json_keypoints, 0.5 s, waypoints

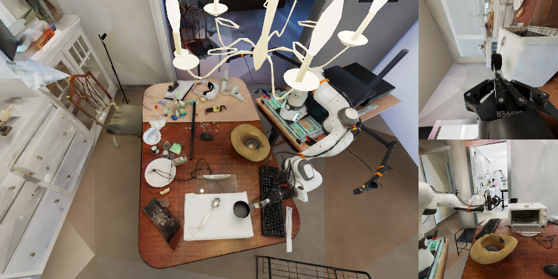R 647 506 274, 100 -4 -1, -1 3 -100, 3. Camera 991 578 1195, -24 -49 -84, -90 43 0
{"arm": {"points": [527.6, 511.2, 275.9, 647.6, 505.7, 286.1, 647.4, 506.4, 262.9]}}

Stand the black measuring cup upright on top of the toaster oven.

{"arm": {"points": [541.3, 499.7, 242.4, 661.2, 490.7, 248.8, 660.6, 490.8, 228.3]}}
